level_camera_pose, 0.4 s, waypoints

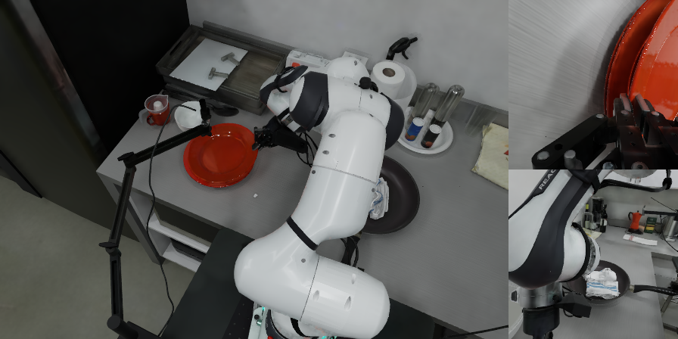R 11 1098 808, -57 82 -6, -81 -58 -8, 9. Camera 1162, 0 84 55, 100 0 0
R503774452443582494419442492009

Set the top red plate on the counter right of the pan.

R503773452437577493423436492000
